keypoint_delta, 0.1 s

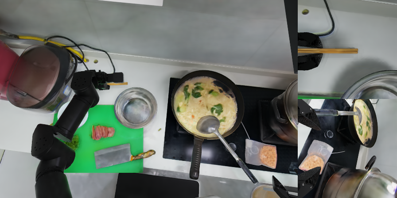R 527 832 -4, -22 59 78, 97 2 26, 92. L -224 1001 449, 10 95 29, 4 29 -96, 12. Camera 1021, 0 94 34, 100 0 0

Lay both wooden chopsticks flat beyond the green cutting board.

L499511499503504487502496513
